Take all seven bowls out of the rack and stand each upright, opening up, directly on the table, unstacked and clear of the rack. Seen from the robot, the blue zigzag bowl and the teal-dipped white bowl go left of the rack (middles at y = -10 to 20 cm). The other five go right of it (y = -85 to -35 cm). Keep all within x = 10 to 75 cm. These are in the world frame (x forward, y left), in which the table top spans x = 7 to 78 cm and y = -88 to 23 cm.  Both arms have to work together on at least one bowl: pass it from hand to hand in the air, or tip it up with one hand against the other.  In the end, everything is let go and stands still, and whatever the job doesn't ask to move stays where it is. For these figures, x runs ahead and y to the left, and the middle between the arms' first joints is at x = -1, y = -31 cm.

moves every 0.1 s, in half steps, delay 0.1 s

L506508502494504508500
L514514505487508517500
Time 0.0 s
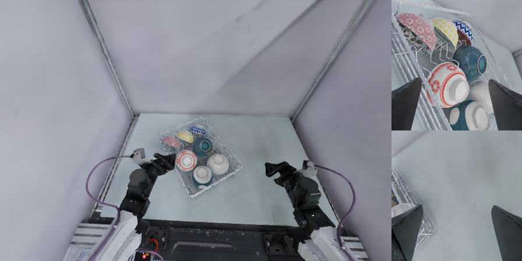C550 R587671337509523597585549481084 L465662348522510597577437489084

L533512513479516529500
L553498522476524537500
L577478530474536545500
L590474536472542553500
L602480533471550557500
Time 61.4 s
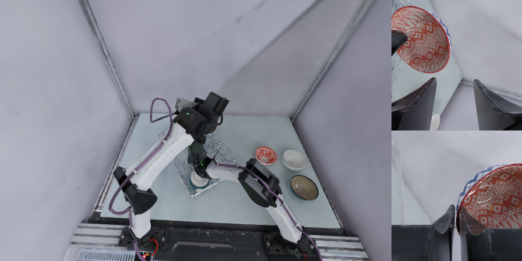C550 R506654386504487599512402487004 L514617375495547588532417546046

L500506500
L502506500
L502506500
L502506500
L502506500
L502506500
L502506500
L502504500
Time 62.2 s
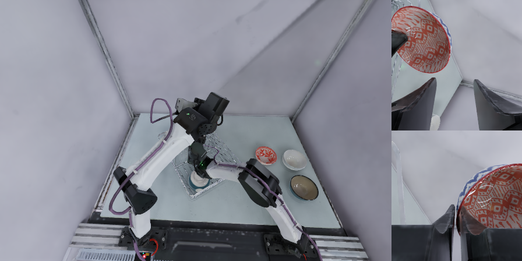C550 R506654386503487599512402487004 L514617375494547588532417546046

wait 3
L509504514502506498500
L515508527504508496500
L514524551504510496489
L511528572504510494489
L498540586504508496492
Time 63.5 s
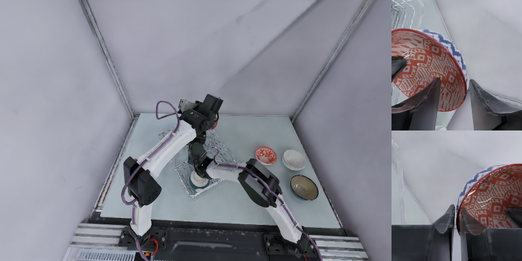C550 R506654386503487599512402487004 L515632389497550587535419548030

L499480516506502496470
L495486512504502498483
L492490510502502500491
R500496500 L492492508502502498493
R500496500500500502527 L494492508502502498493
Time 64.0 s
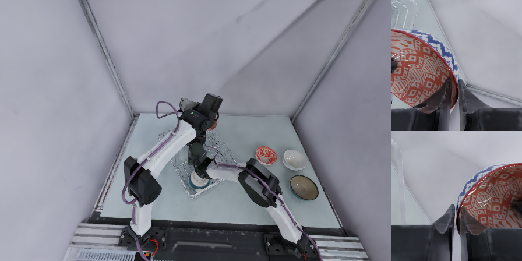C550 R506655386503487599511401487005 L516631390498548588534418546007

R500496500500500502527 L494492506502500498493
R502494500500500502523 L496492504502500498494
R502496500 L502484502
R508498490500502500500 L504482500506502496500
R513496477502502502500 L504484500504502498500
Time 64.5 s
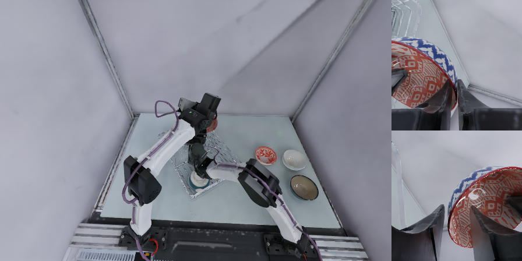C550 R507654386503486599513402486030 L514632391499550587535419547005

R524500451 L498482496502504500496
R533504430 L490478494500506500496
R534506412498502500500 L464474492496508504496
R532506406498502498500 L435470489492510508496
R525510425496502498500 L393460485487514513496
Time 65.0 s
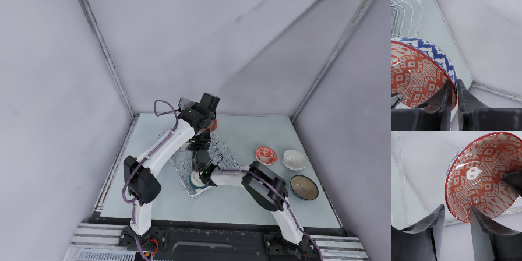C550 R511655375502486599514402486030 L512634391500554584539422549005

R519516445496502496500 L365446478487516515496
R501524474490496496507 L346446467483520519496
R488532495486492497507 L344456459481524523496
R464536508478480501512 L356488451475528529496
R443542515470470505508 L365516446470534533496
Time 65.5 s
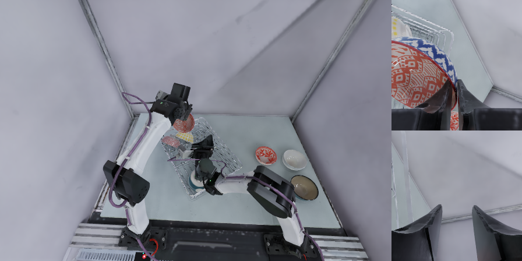C550 R512657369499489599516402489038 L482632391497565576551435557005

R425546516459462512512 L375546440464536538496
R417546518451458518508 L379568436460538540496
R420550508441458525512 L381584431456538542496
R428560495431462527508 L381588431456538542496
R445572475421468526512 L379584434456538544496
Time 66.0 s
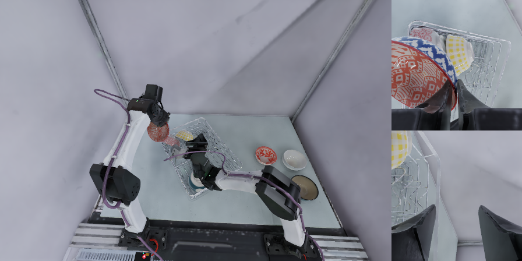C550 R498661371474510596528405517056 L457647384491581558572465560005

R460580462413474526508 L375582438456538544496
R483580439405484524512 L375582440456538544496
R498578422399492525507 L373588446456536544496
R517568399393504521512 L378602450454532546496
R530560380389510519508 L382610459456528546496
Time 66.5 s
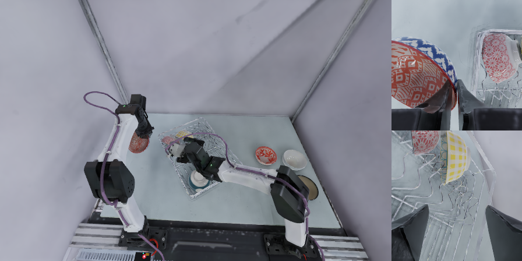C550 R491669363457546578538431562072 L433664374481590539587497550005

R544542370389520517512 L403620472462524542496
R552526363391524517507 L421626480466522538496
R554524371402528513505 L447622482471516531496
R552528379412528508500 L465618488477514525496
R548540404430524501500 L477594489485508519496
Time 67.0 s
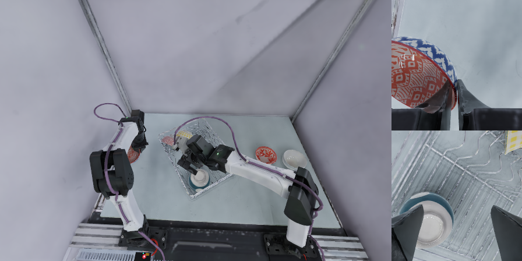C550 R495670343454575548552479583083 L421689369470593522591521536005

R539548424444520497500 L481574489489504515496
R532552450460516494500 L484546491493502512496
R528558465472512491500 L486528491495500512496
R529554475479508489500 L487516489494500510496
R527544481483506487500 L487508485492500510496
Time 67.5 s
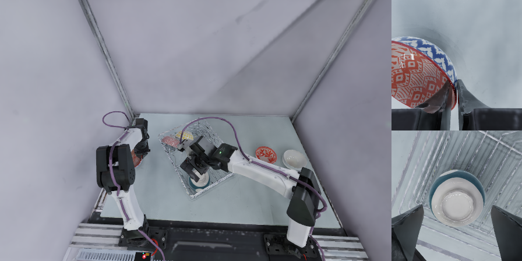C550 R498676335455583534558498581083 L420699369468592521591524533005

R522528489490504490500 L487506483490498510496
R520524491492504490500 L489504482490498510496
R520524493492504490500 L489504480490498508496
R520524493492504490500 L489504480490498508496
R520524493492504490500 L491504482490498506496
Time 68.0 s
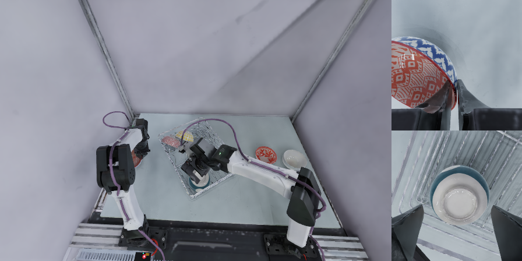C550 R498676335456583533559499581083 L420699369466592521591526534005

R518524493494502490500 L493504482490500506496
R514522493494500492500 L497504484492500502496
R508518494496500494500 L500500490
R504514498 L502500496
R500510500
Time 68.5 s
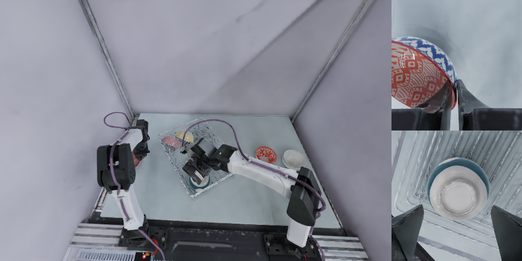C550 R500678334459586531560499580083 L419699367464592517590529533005

R500508500
R498506500
hold
hold
R498498502
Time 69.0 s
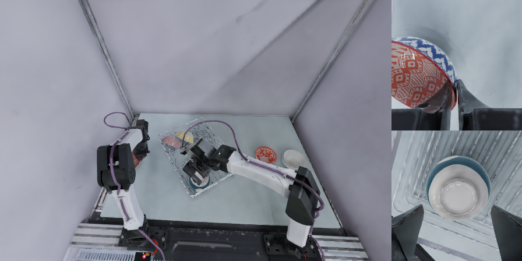C550 R500679333460586531560500580083 L419699367464592517590529533005

R498496502
R498496502
R498496502
hold
R498496502
hold
R498496500
hold
R494498504504500504492 L502502502
R490500508508500506492 L502506502
R490506506510500508492 L502508502
R492512504512500507500 L502510502
R494514500512500507500 L502508504502500500528
R494510500514500507500 L500508504502500500527
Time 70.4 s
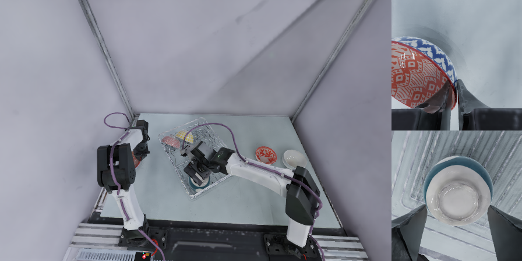C550 R501686333460586531560499580074 L419700367464592517590530533019

R490500504514500509500 L502508502502500500524
R486492505512500509500 L502506500
R488498505510500506500 L504500496498498500500
R490504504508500504500 L506494494
R494506502506500502500 L510480490
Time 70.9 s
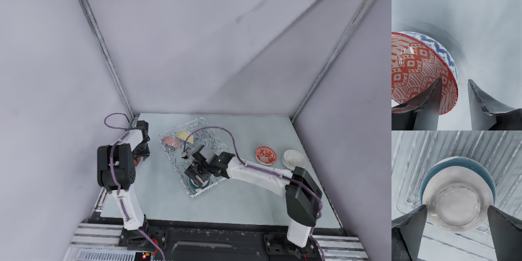C550 R500687334457584534560498580074 L419701367464592517590530532031

R498508500 L515466485496498500500
R500510498504500500493 L519446485
R500510498504500498493 L522426491
R502508496504500498491 L518408503508500498500
R506510494502500496495 L516400507512500497500
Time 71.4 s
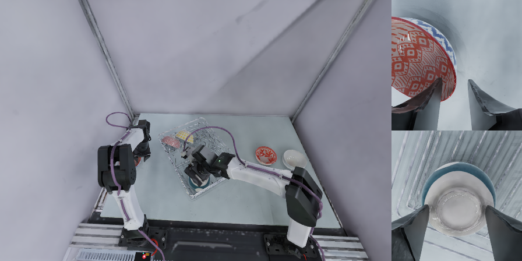C550 R499687334456582535560499580068 L421695365464592514590531530031

R506510494502500496493 L514404507514506493500
R508510492502500494495 L514408507514510491500
R508510492500500494493 L514410509517516485500
R510510492500500494495 L513410511521522481500
R510510494498500494492 L508410510525526477500
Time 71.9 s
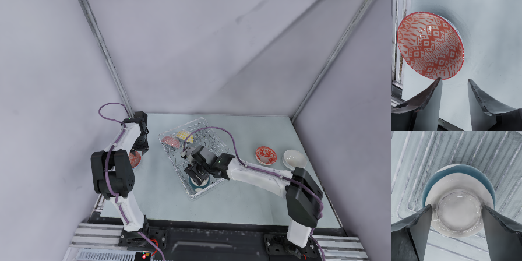C550 R499686335455581537561497580059 L423681366467592523593526526031

R510510492498500494494 L504408510529528475500
R510510492496498494492 L499408512531530473500
R510510492496498494493 L501408516533530472500
R510508492496498494483 L503408518533532474500
R510506492496498494483 L505408518533530476500
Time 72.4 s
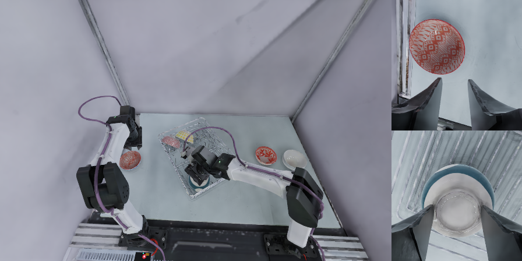C550 R499686335455581537561497579057 L420667366482590540598512515031

R510504492496498494483 L503414518531526479500
R512502489496498494490 L503420516529524481500
R512500491496498492490 L505434518525520483500
R512498491496498492490 L509442520523518485500
R512492495494498490490 L527448523527520483505
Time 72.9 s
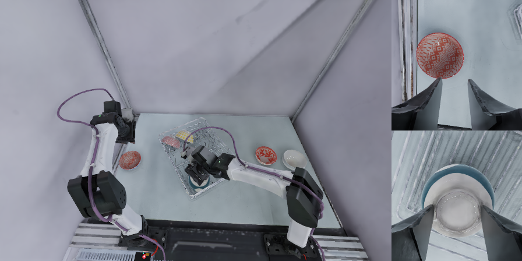C550 R499686335455581537561497579057 L419658368494586551600504505031

R510484498494498490490 L543452524533524478505
R506464500492498492490 L573448523545534472506
R496446506494498496490 L597446520557544467500
R488418511490498508490 L629446512566556461500
R479392513487498523490 L649440509574564457500
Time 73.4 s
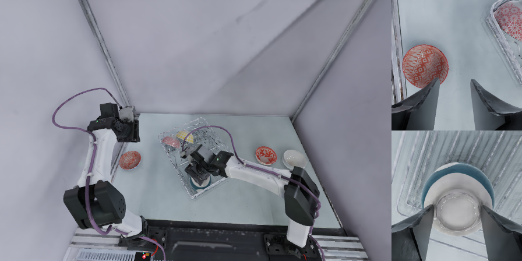C550 R500685334461586533561496579057 L428654367513575565599492490038

R473370527478504547490 L663436508578570454500
R474358543469510566490 L669432508580572454500
R485358571460520586490 L658432507576570456500
R494350592455528600490 L650434501572566457500
R499348604451530610490 L636432498568562459505
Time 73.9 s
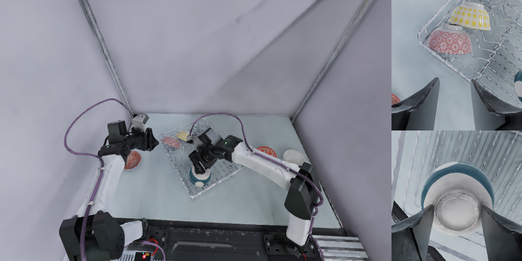C550 R504674342445581520567529568057 L454653364552542574585481451038

R497338612455532616490 L628432492564558461505
R493342606459526616490 L616430489560554465500
R494354596461522612490 L607430485557552469500
R498372582463516604490 L597434481553548472500
R503378572466512596490 L591444480549546472500
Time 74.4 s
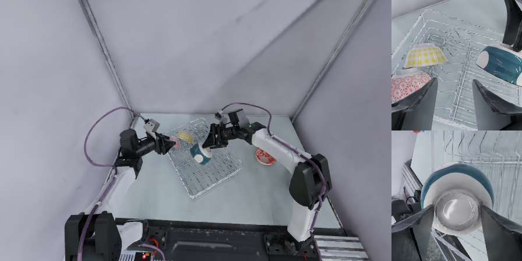C550 R510661364416549523554579529057 L473649363576510565565485426043

R505376562474508589490 L585456476543544474500
R509368558482506583490 L581460474541542476500
R512374549487506575490 L575462473539540478500
R518382545491504568490 L573470471535538478500
R518394535495502558490 L563478473529534483500
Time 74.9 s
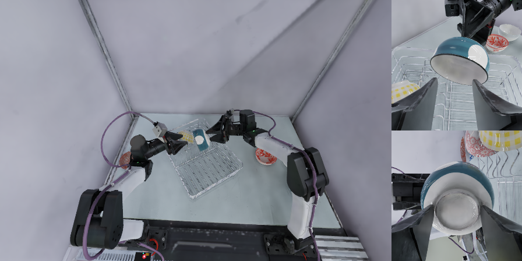C550 R513655376407519530519598497057 L488648362588487546546493411043

R519404531498502552490 L555486473523530485500
R517414521506500540490 L541486476520524489500
R515418511511498532490 L531488479516520491500
R512422503517496523490 L521490483510516496500
R510426500521494517490 L513492485506512496500
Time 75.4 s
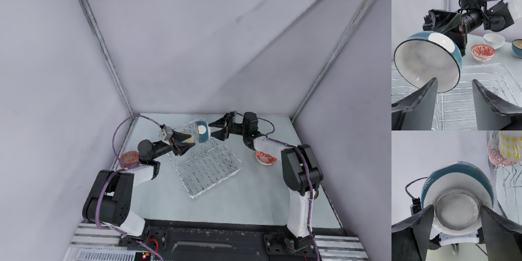C550 R514653381406508533504599486057 L494648360591479537537498407043

R510432498523494513490 L509492488504510498500
R510438498523494511490 L509494488502510498500
R512440497523494511490 L510498490500510500500
R512440497523494511490 L510500490500508500500
R510444500522496509490 L508500492500508500500
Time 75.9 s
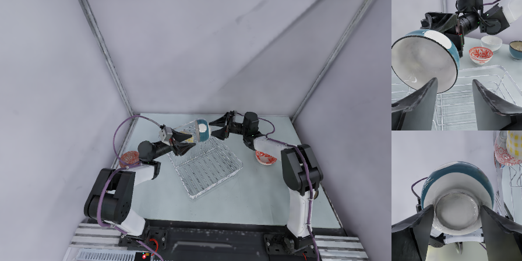C550 R515650381405505532501599487057 L495647359591478534535499406043

R506450500520498507490 L504498496
R500458500518498505490
R498464500514498503490 L500496500
R498474500510500504490 L500494502
R498488500 L498494504
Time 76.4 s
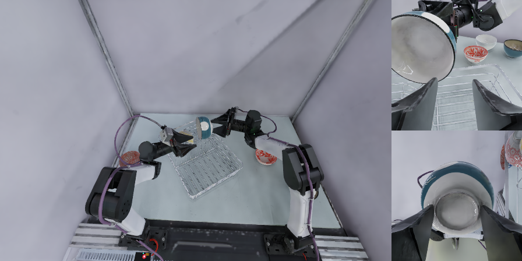C550 R516645381405499530498600496057 L496647358592478532532498405043

L498494504
L498496502
hold
hold
hold
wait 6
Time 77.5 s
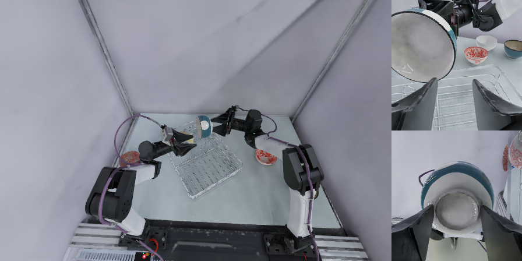C550 R516644381405499531497600497057 L496647358592478532532499405043

hold
hold
hold
hold
hold
